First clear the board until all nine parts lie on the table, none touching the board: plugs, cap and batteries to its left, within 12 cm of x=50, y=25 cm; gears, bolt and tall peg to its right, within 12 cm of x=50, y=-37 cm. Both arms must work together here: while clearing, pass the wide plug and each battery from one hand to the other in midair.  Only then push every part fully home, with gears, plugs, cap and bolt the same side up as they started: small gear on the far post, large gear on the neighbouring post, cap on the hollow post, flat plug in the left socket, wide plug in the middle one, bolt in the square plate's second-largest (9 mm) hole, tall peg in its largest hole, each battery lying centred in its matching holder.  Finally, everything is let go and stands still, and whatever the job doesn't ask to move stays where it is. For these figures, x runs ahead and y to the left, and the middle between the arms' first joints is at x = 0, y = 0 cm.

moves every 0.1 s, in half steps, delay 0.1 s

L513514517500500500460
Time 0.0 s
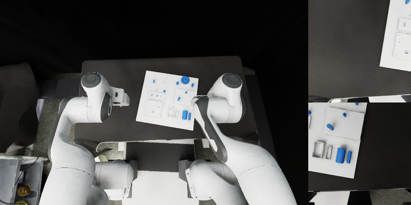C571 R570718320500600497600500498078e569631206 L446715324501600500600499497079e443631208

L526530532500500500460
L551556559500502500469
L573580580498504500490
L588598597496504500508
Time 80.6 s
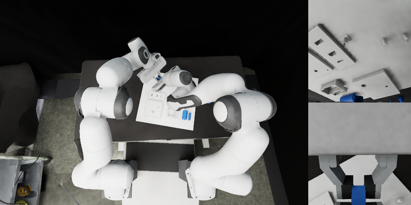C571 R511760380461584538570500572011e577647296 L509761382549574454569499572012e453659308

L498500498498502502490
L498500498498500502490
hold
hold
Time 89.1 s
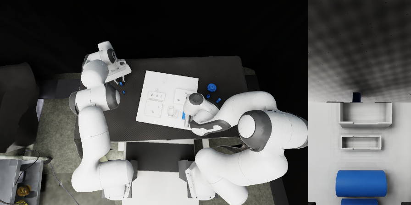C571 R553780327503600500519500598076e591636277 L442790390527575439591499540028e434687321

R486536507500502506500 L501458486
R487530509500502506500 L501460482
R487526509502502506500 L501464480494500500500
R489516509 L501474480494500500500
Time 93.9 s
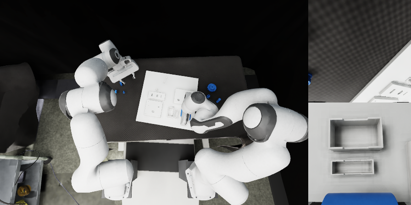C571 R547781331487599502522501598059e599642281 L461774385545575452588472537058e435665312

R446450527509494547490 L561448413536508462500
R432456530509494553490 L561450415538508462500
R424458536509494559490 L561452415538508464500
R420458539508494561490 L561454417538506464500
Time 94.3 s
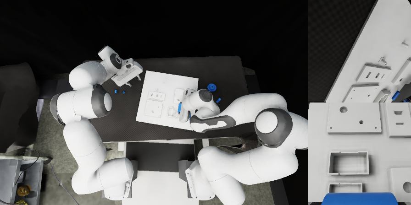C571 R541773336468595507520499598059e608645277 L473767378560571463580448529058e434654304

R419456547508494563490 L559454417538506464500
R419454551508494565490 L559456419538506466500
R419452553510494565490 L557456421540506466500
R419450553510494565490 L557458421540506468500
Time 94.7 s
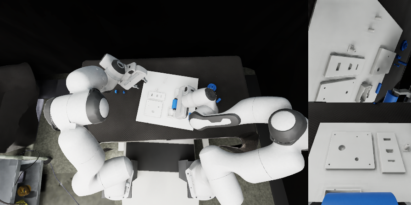C571 R531768341445583510519500598059e623658278 L485761371574562474567428518058e433647298

R419450553510494565490 L557460423540506468500
R417448553510496565490 L557460423538506470500
R417446555510496565490 L557460423538506472500
R425448552509496553490 L546468431529506482500
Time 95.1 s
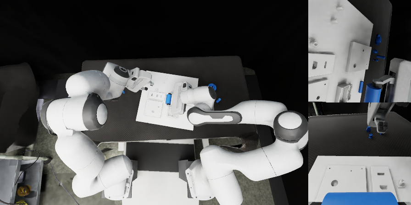C571 R522763347427567513518501598059e634676280 L495755365584551481553416506058e434643293

R433452546508496541490 L536474436523504491500
R454464533506496526490 L515484451514502499500
R469476522503496514490 L498492462512502503500
R479486513504496506490 L488500471510502505500
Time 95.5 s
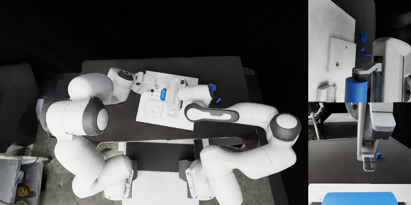C571 R513757353415550515518501598059e638695282 L504750359589544485544410497058e436640289

R485490509502494502490 L483504475508500504500
R488492507502494502490 L483504475508500504500
R490492505502494500490 L485504475508500504500
R490496503 L487502477506500504500
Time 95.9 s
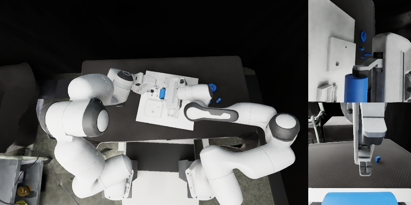C571 R512756354413547515518501598059e638698282 L504750358588544486544410495058e436639288

R494498502 L493500484
L496498492
hold
hold
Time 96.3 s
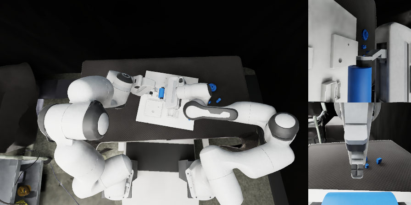C571 R511756354413547514516500599059e638698283 L502750355588546486546411494058e437637286

L502500504
L502502504
L502502504
L502502504
L502502504
L502502504
L502502504
L502502504
L502502504
L502502504
L502502504
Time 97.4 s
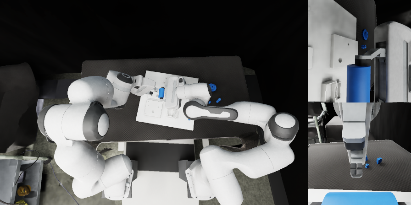C571 R511756354413547513515500599059e638698283 L502750355587547487546412493058e437637285

L502500504
hold
hold
hold
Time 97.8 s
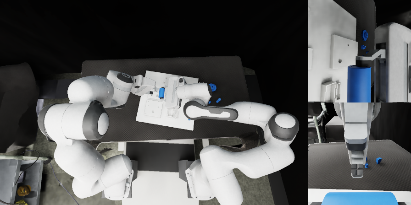C571 R511756355413547514516500599059e638698283 L503750355588546487546411493058e437637286

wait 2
L518510495
L535518492
L541522492
L545524491
L538522494
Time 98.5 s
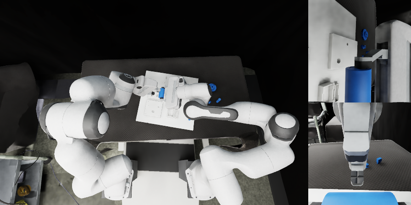C571 R511756354413547513515500599059e638698283 L506752355588546486546411494058e437638287

L532520496
L526518500
L522516499
L518512501
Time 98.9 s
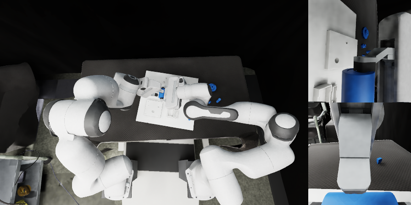C571 R511756354413547513515501599059e638698283 L511754354588546486546411495058e438639289

L518512499
L518512499
L520512499
L516510499
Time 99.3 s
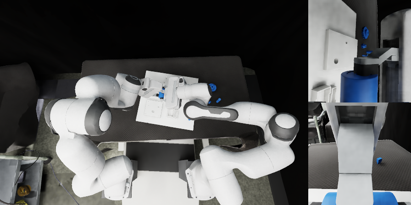C571 R511756354413547513515501599059e638698283 L513755353588546486546411495058e438640291

L510508501
L506506500
L504504502
L504504500
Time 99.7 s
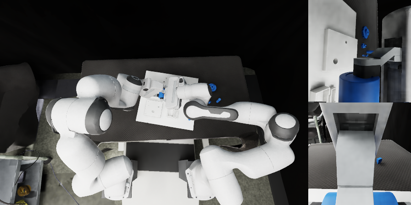C571 R511756354413547513515501599059e638698283 L514756353588546486546411495058e439641291

L504504500
L504504500
hold
hold
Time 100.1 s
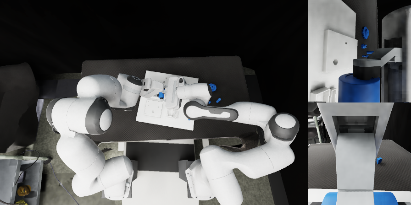C571 R511756354413547513515501599059e638698283 L514756353588546486546411494058e439641292

hold
hold
hold
L498500500500500500460
L498500500500500500460
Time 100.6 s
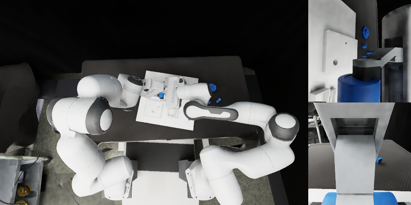C571 R511756354413547513515501599059e638698283 L515756353588546486546411493051e439641292

L498500500500500500460
L498500500500500500469
L498500500500500500469
L498500500500500500469
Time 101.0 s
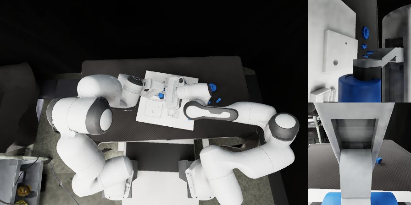C571 R511756354413547513516501599059e638698283 L515756353588546487546411493032e439641292

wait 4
R498500500500500500519
R498500500500500500519
R498500500500500500518
hold
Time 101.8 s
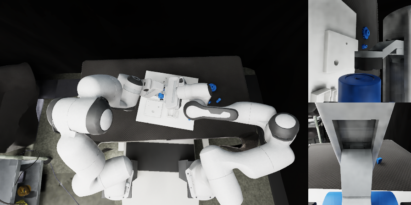C571 R511756354413547513515501599077e638698283 L514757354587547487546412493032e439641292

L504496498
L504496496
L504496496
L504496498
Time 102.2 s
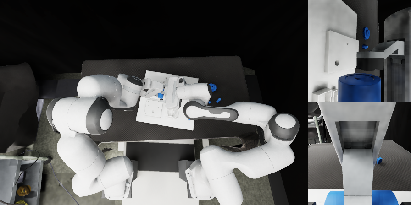C571 R511756354413547513515501599075e639698282 L514757353587547487546412493032e439641292

L502496498
L502496498
R520488497 L502496498
R540478494
R565474488500500494500 L490492501
R583472479499500488500 L480486503
R588490465496500472500 L454480505500500502490
R587512453492498457500 L429476508500500506490
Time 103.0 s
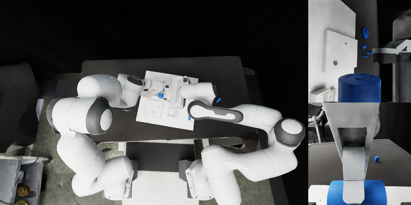C571 R518753354414549514517501599075e642696276 L514756354588546487545411493032e439641291

R581530447491498445500 L406490503501502518490
R575540444490498439500 L392508494502504528490
R561534455491500447500 L411514487500504528490
R559534457491500447500 L413522481500502534490
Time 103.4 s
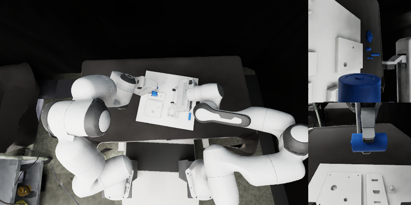C571 R528756348423563513516500599075e642683269 L503755356585551488550414490032e438639288

R561534457489502449500 L411530481500502540490
R560534459491502451500 L411534481502500542490
R564534460491502449496 L405536482501500546490
R567534458491502447500 L401538484503500548490
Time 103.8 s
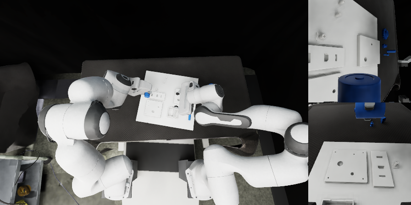C571 R534760344436577510516500599075e636669268 L491759356577563488561422488032e438637285

R564532460491504449500 L407534485503500546490
R564532460491504449500 L407534487503500546490
R567532458491504447500 L405536486503498546490
R562530462491504449500 L409534487503498544490
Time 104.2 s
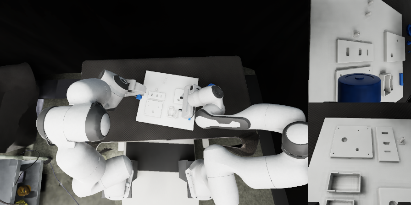C571 R540764339450586508516500599069e630658267 L480764355565575490574434485032e438636284

R564532462491502449500 L407534487503498544490
R564532462491502447500 L405534486505500546490
R560530465493502450500 L411530487505500544490
R562532464493504450500 L409530487505498544490
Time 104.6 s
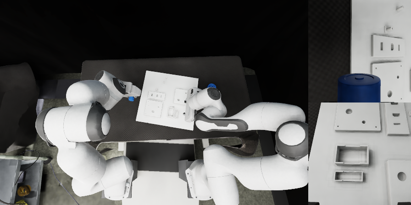C571 R548769334467594504517501599069e620648266 L467769354550586492585450483032e438636283

R566534464493504450500 L407530487505498544490
R564534466493504451500 L411528489506498542490
R562530470496502460500 L411532489508498543490
R558526473498502468500 L410534491508498543490
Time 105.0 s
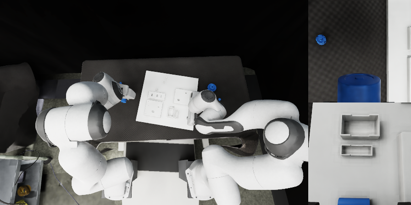C571 R555774328487599501517502598069e609640268 L452775353530595494594470481033e438636284

R549518479499502476500 L424532492506498536490
R537512486499504484500 L434544494506498534490
R525504491501504488500 L446552497506498530490
R516502497501504490500 L460548498504498526490
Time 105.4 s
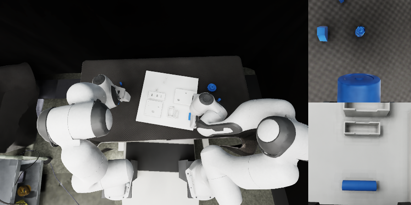C571 R561777326496600500517501599069e604638269 L440779352513599497597487480033e439637286

R512500497500504492500 L474552496505498518490
R510500499500502492500 L482548499503498514490
R510500499500502492500 L486546501503498512490
R510500499500502492500 L488540501503498510490
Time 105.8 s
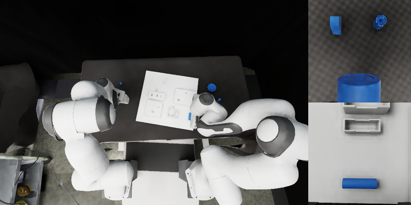C571 R561777325497600500518501598069e603637269 L436785352505600498598495480033e441640290

R508498498500502494500 L492534506504498508490
R506498498 L494530508504500506490
L493528510
L493526510
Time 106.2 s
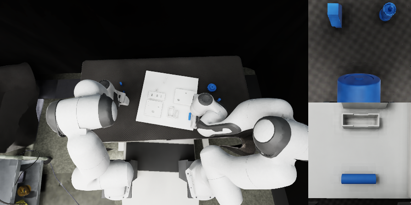C571 R562777325500600500519500598069e601636269 L435789351503600498598497480033e441642293

L495526510
R496500500 L495526510
R496500500 L495522510
R496500500e514506499 L495518510
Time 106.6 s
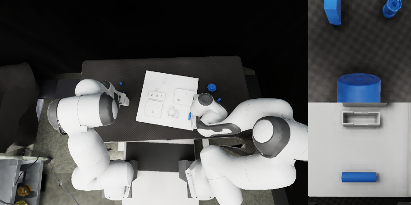C571 R563777325501600500519500598069e600636269 L435791351502600498598498480033e441644295

R496500500e514506499 L495512510
R496500502 L497510510
L498508508
L498506504
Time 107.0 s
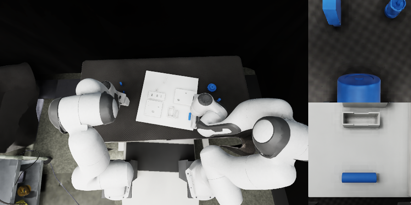C571 R562777325501600500519500598069e600636269 L435792352501600499598499480033e441645296

L498506502
L498506500
L498506500
L498506500
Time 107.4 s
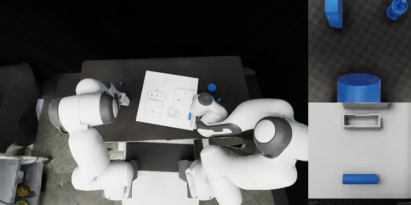C571 R562777325500600500519500598069e601636268 L435792352501600500598499480033e441645297

L498506500
R502500504 L498506500
R502500504 L498502500
L498498500
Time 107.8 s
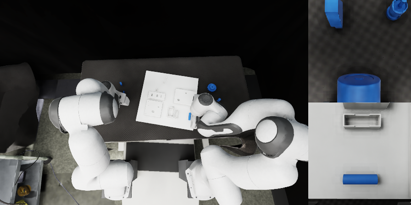C571 R562777325500600500519501598069e602637268 L435792352501600500598499480033e441645297

L498498500500500500516
L498498500500500500516
L500498500500500500516
L500498500500500500505
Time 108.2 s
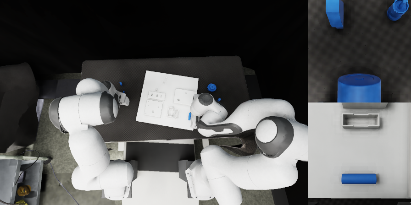C571 R562777325500600500519500598069e602637268 L435793352501600500598499480045e441645297

L500496498
L502494498
L502494498
L502494498
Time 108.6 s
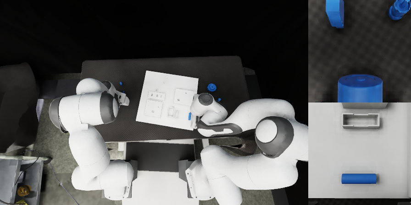C571 R562777325500600500519500598069e602637268 L435793352500600500598499480047e441646297

L500494498
L500494498
L500494498
R496522500 L500480498
R494540502 L500470498
R490546501 L500468496
R486546503 L500462492
R486542505 L501460486
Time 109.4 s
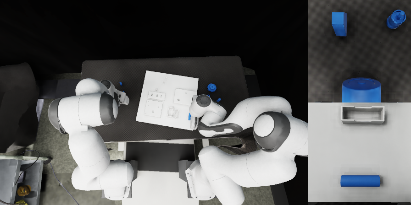C571 R562782325502600500518500598069e603639273 L435790354500600501598500480047e441644295

R488538507 L501460484
R490534507 L503464484
R492528508 L503468484
R492520506 L503478484
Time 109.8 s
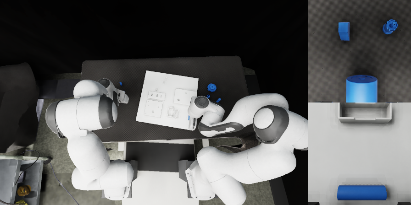C571 R561787325501600500518500598069e606644278 L434785354500600502598500480047e442641292

R494516506 L501480484
R494516506 L501480484
R494516506 L501478484
R494514506 L501480484
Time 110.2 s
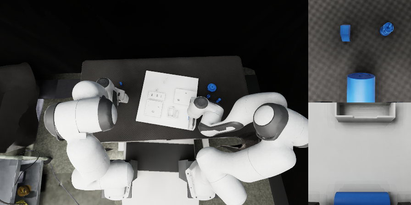C571 R560789325501600500519500598069e608647281 L435783354500600502598500480047e442639290

R494510506 L503484484
R496506506 L503488484
R498504504 L503492484
R498502504 L501496486
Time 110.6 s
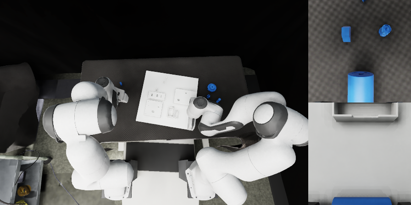C571 R560791325501600499519500598069e609648282 L435781354500600502598500480047e442638288

L501496486
L501496488
L500496492
L500496496
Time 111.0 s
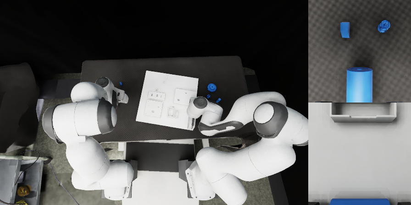C571 R560791325500600500519500598069e609649282 L435781352500600500598499480047e442638287

hold
hold
hold
hold
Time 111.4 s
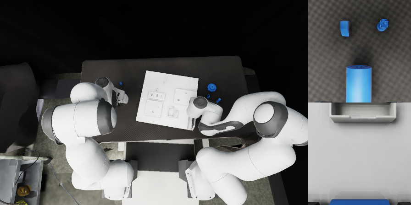C571 R560791326500600500519500598069e609649283 L435780352501600500598499480047e442637287

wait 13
R500500500500502500460
R500498500500502500460
R500498500500502500460
R500498500500500500460
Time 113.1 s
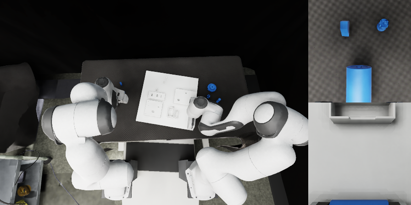C571 R560791326500600500519500598050e609649283 L435780352501600500598499480047e442637287

R500500500500500500460
R500500500500500500460
R500482500 L522494503498500496495
R500464500 L542484504498500492495
